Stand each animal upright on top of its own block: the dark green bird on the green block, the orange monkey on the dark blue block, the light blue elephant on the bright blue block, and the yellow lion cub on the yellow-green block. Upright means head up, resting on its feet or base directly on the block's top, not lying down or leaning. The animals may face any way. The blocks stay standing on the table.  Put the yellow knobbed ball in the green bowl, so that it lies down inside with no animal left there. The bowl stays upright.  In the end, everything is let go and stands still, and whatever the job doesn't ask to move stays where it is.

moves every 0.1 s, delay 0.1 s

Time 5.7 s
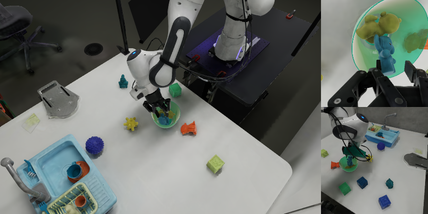C556 R505724384534591476591461484047e549576444

R498511496500500503500
R496507497500500503500
R496504498500500503500
R496503498500501503500
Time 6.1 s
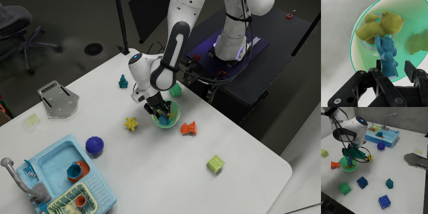C556 R506727383534591476591462484047e548578443

R496502499500501503500
R496502499
R497502500
R498502500501500502460
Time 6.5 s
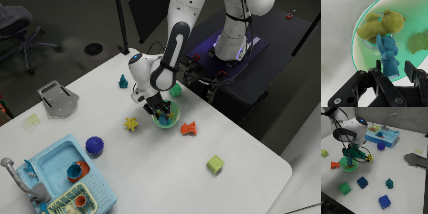C556 R505727383533591475591462484047e548579442

R500502500501500501460
R501501501501500501460
R501500501501500501464
R501500501501500500473
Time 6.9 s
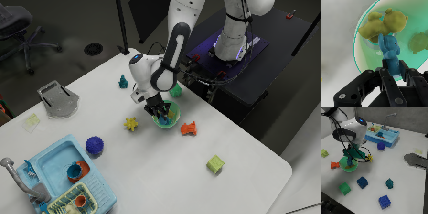C556 R505728383532592475592464484023e548579442

R501500502501500500482
R501500502501500500482
R501500502501500500482
R501500502
R500500503
R500500503
R500500503
R500491502
R500483502
R501463502
R501444502
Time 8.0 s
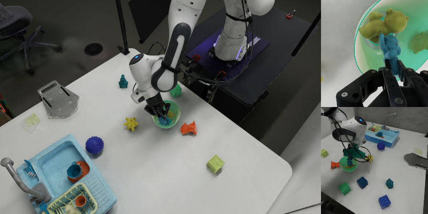C556 R504727382531592476592465483018e549578442

R504426502
R506415504
R508433506
R509457508
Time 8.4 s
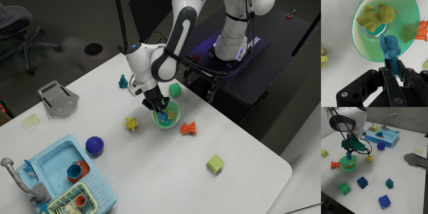C556 R503710381530592475592465483018e554570446

R509479509
R508493509
R507497507
R505496505
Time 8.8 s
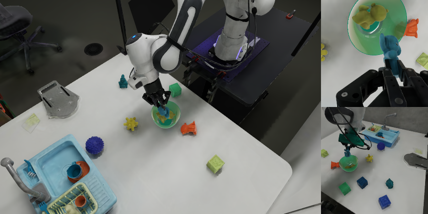C556 R504704382530592475592465483018e557565450

R503494503
R501494502
R500494501
R500496501
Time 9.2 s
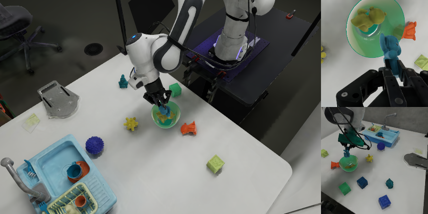C556 R505703383532592476592464484018e558565450

hold
hold
hold
hold
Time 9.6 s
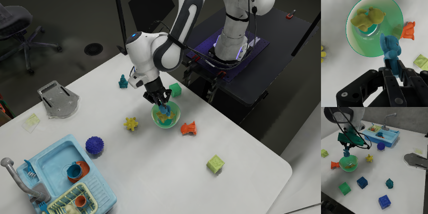C556 R505702383532592476592464484018e558564451

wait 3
R498497513502497496490
R496494526505494493490
R493493539506493491490
R489493543506493490490
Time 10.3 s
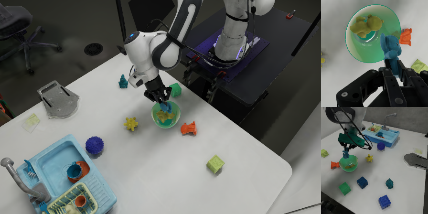C556 R506702388536591481591461485018e557564452

R488495544506493490490
R491497528503494493490
R491501527502493493490
R491505529503492493490
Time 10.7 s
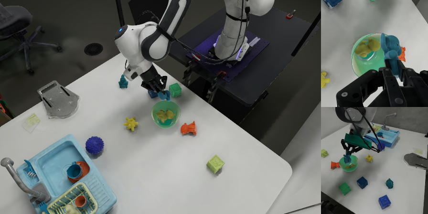C556 R504699402545589489588454486018e555564455

R490507536503492492490
R489508526502493494490
R488511527502493493490
R488512530502493493490
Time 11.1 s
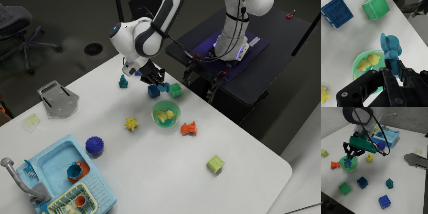C556 R503699414551586495585449488018e552565456

R487513535503492492490
R487512525501494494490
R487514527501494493490
R487516529502493493490
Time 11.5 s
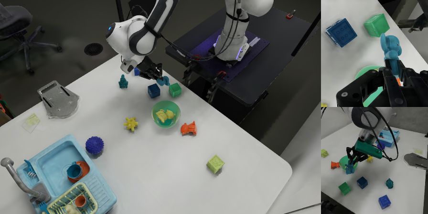C556 R502701425557582502582444489018e549568457

R487518536503492492490
R488516525502493494490
R487518526501493493490
R487520528502492492490
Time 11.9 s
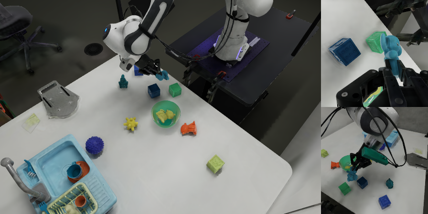C556 R500704436562578508579439490018e544571458

R487523534503492491490
R488520524501493493490
R488525524501493492490
R488528526502492491490
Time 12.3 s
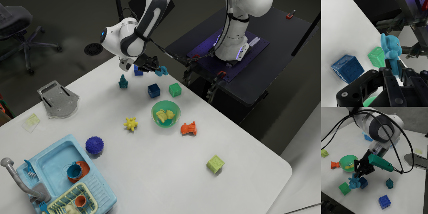C556 R499707446566574515575434491018e540576458

R487532530503491490490
R488528521502493492490
R488534519502493491490
R488539517503492490490
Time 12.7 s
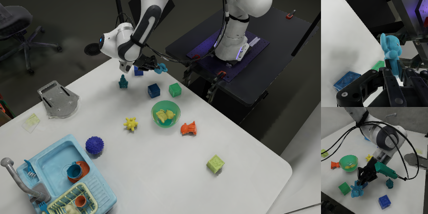C556 R498713456570568522570429492018e534584457

R488544519504491489490
R489552514504491489490
R490557509503491489490
R491553502501493491490
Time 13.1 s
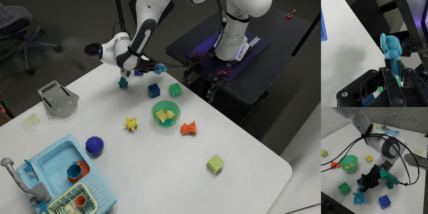C556 R497723462574560531565424491018e528596455

R492547497499495494490
R493537494498497496490
R494528493497498497490
R494519492496499497490
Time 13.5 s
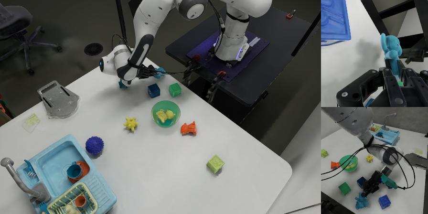C556 R496734464575555536562422491018e525608454

R495514492496499498490
R497511493496499498530
R498510493496499498530
R499510493496499498530
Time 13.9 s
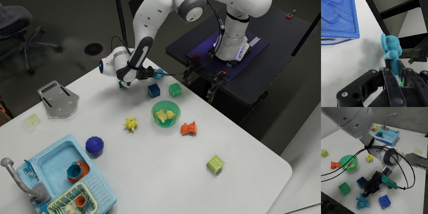C556 R495735464575555536562422491022e524611454

R499510493496499497521
R500510494496499498513
R500508496497500498505
R500505498
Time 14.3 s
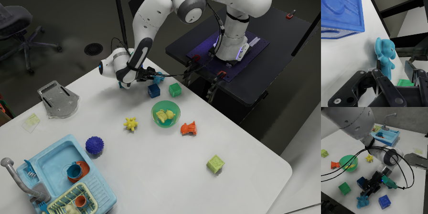C556 R495737463576555535560421494047e523613454

R499501499
R499499498
R500498498
R501499498
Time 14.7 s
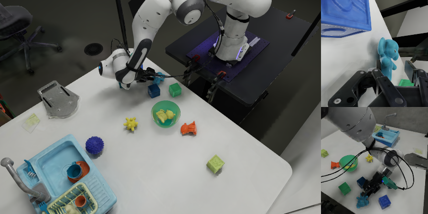C556 R494738463576554535560420495047e523614455

R502499498
R502499499
R493491495
R484482491
R481479491495500505500
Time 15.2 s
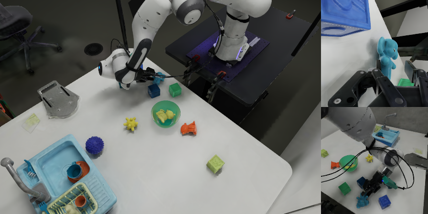C556 R494737462577554535559420495047e523614455

R481480493489500510500
R489483501483500515500
R498484506479501517500
R508482512477502518540
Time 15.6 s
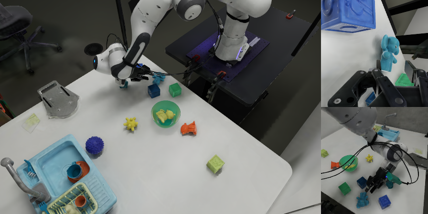C556 R486734460571564531566425503047e524608456

R516481515476502518540
R521481517476501519538
R524482518476501519529
R525484516477501519521
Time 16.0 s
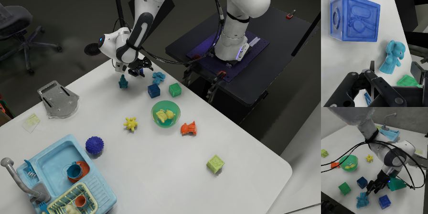C556 R484732465558580514578440518071e527591464

R524485514479501518513
R521487511483500515500
R519489508485500514500
R516492505485500514500
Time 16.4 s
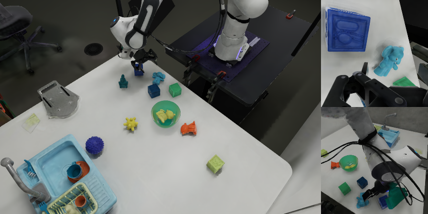C556 R488730470546589496586457528088e532578474

R514494504485500514500
R512494504489500511500
R511495504488500512500
R509497502485500515500
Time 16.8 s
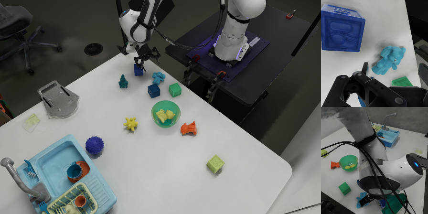C556 R490730472537591484589470533088e535574481

R509498501487500513500
R509496504493500509500
R508494504498500506500
R506493501500500505500
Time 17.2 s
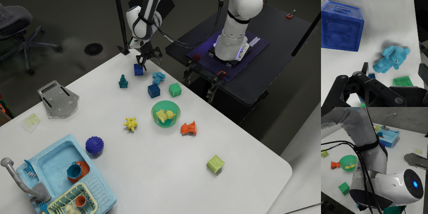C556 R491731472529592472592482536088e536573487

R505493499500500504500
R506493500500500503500
R506494502
R504496502
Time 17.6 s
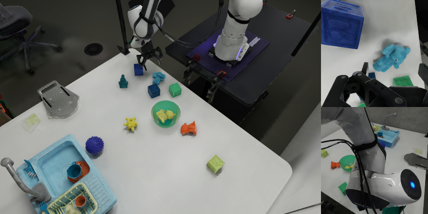C556 R491730472527592472592485536088e537571488

R502498502
R501500501
hold
hold
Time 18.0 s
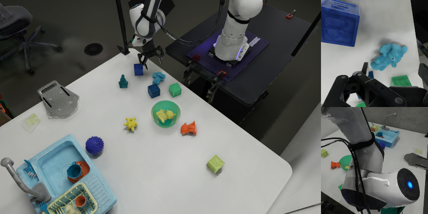C556 R492729472525593472592486536088e539570488

R498502500
R498502500
R498502500
R498502500
R498502500
R498502500
R498501500
R504508496498502503500
R510515492495504507500
R513525489495504506500
R516532490497502504500
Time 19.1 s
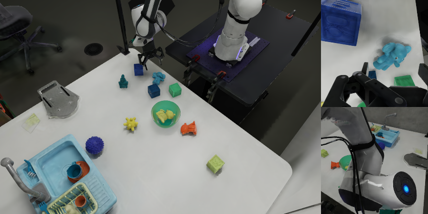C556 R492731470521593468593491534088e538571489

R512531491
R508528490
R505522491
R501517493
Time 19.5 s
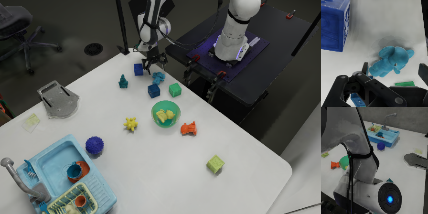C556 R496739468519592467594493533088e534575491

R499513495
R497511496
R497508497
R497506497
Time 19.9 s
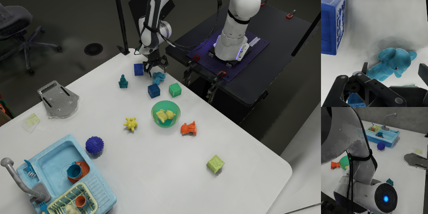C556 R497742467519593467594493533088e532577491

R497505498
R497504498
R498503499
R499502499
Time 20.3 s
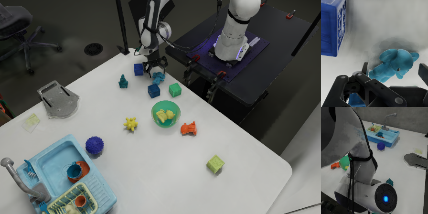C556 R497743467518593467594493533088e532578491

R499501500500500500460
R500500500500500500460
R500500500500500500460
R500500500500500500460
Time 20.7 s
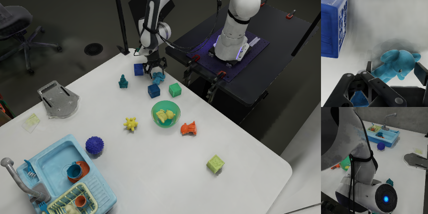C556 R496743466518592467594493533072e531579492

R500500500500500500460
R500498500500500500460
R500498499500500500460
R501498500500500500460
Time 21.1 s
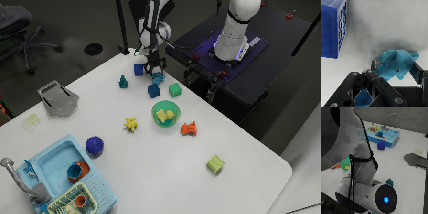C556 R497743467518592466594493533063e531579492

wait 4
R501490500
R502482500
R501475501506499500490
R502469502513497500490
R502466503520495499490
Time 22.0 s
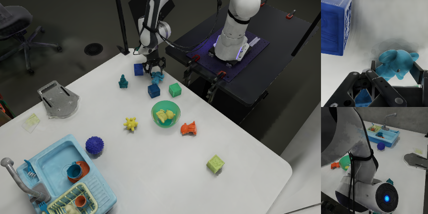C556 R495741467517593468594494533063e533577490

R503465504526494498490
R500464504528494498490
R498464506529494498490
R495465510529495498490
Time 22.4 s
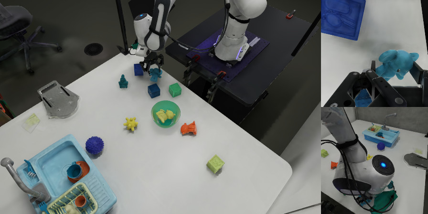C556 R492735467518598490592487538063e538572475

R492466514529495499490
R486467516529496499490
R481468517530496499490
R477469517530496500490
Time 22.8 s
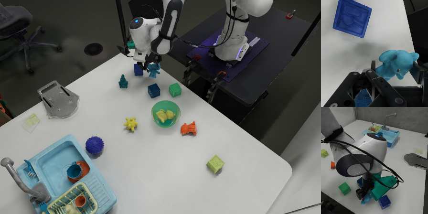C556 R489727468518597518589476539063e545569461

R474471518531495500490
R471475519532495501490
R469478520533495501490
R468480521533495502490
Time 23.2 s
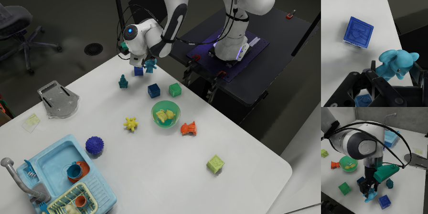C556 R484719470517589542586465538063e549571451

R466481521534494502490
R466482520534494503490
R466483519534494503490
R472485515526496504490
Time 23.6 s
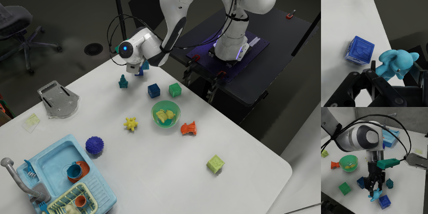C556 R478715474515574565583455533063e549578441

R473486514527495505490
R474486514527495505490
R477485513524496505490
R478487511525495505490
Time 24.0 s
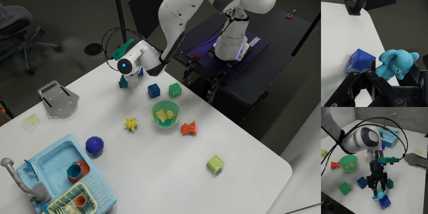C556 R473715476511560579581449527063e548588434

R478487510526495505490
R479487509524495505490
R480489507524494506490
R482490507524494506490
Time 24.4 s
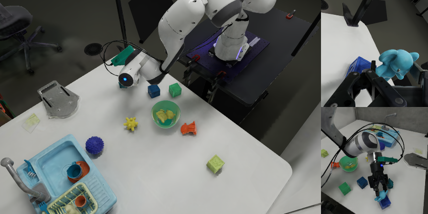C556 R471716477508546589580444521063e547598428

R483491506525494506490
R483489504520495506490
R483487503515495506490
R484483502511496507490
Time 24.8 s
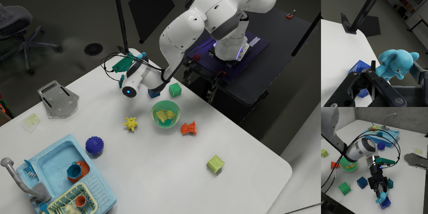C556 R470719478505532595579440516063e547608424

R485480502509497507490
R487478502508498507490
R488479502507498506490
R491484501506499505490
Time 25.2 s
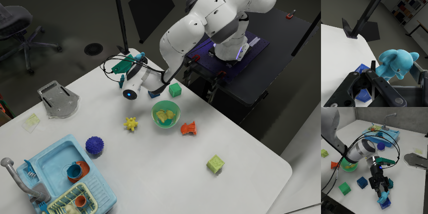C556 R468717479503527596580442515063e548610423

R495491500504499503490
R498497500
hold
hold
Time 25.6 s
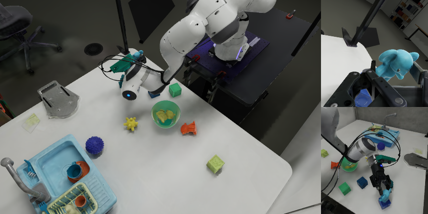C556 R466714479501524597582444513063e548611423

hold
hold
hold
hold
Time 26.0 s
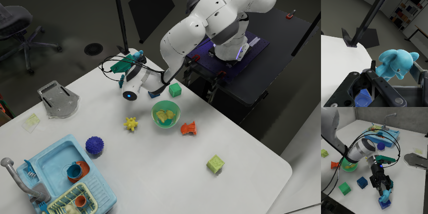C556 R466714479500523597582444513063e548611423

hold
R501505500499500501490
R502511500500500502490
R502516500
R501520499
R501521499
R501520498
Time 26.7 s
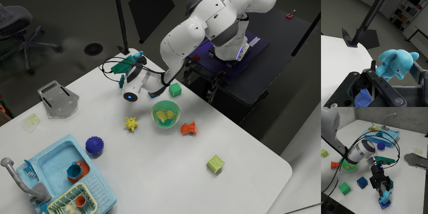C556 R466716479500521598583445512063e548613422

R501517498
R501516498497501501490
R501513498497502501490
R502511498497502501490
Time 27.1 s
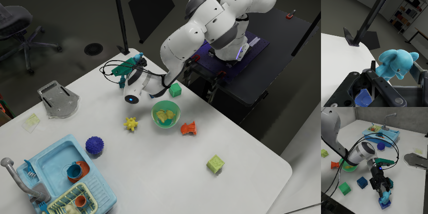C556 R466719479498520598583445512063e548616422

R502510499497502501490
R503510499497502500490
R503510499497502500490
R504509499497502500490
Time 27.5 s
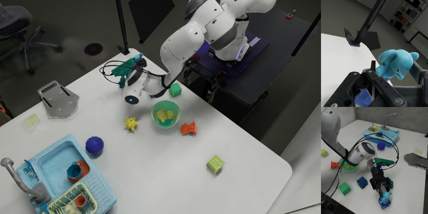C556 R466719479498520598583446513063e548617422

R503508499497502500524
R503506499497502500525
R502504499498501500525
R501502499498501500518
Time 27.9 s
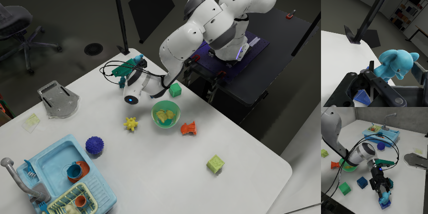C556 R466721479500522598583446512073e547617423

R501501499499500500510
hold
hold
hold
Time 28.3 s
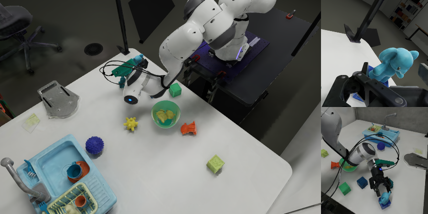C556 R466722479500522597583446512088e547617423

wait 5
R501494491
R501490481499500499500
R503484472494495496500
R506479465489491492500
R512476460486488488500
R519475459485486487500
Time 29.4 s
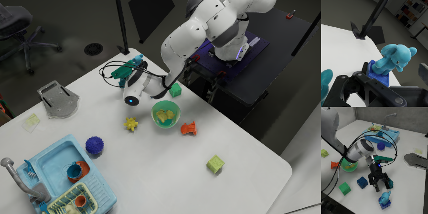C556 R466720471496529596581445520088e549612422

R519478470489488489500
R522481471490488489500
R523484471490487489500
R522486471490487489500
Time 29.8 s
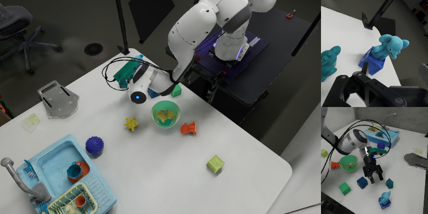C556 R471715459490542590574442535088e554598423

R524486468490486489500
R525486466490486489500
R526486464490486490500
R527487463490487490500
